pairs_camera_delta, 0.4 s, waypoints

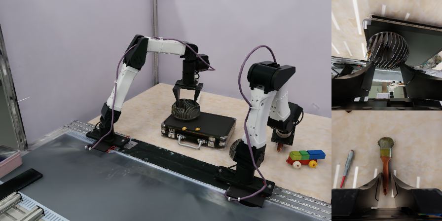R 502 136 1247, 34 22 91, 91 18 -38, 33. L 97 -38 1344, 2 89 45, 96 11 -25, 74. Camera 670, 0 -91 -42

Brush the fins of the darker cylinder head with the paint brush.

R: position x=-1 y=+2 z=-1 rotation rx=-0.5 ry=+0.3 rz=+0.5 grip=-1 | L: position x=+16 y=+2 z=-37 rotation rx=-1.0 ry=-1.2 rz=-2.6 grip=-40
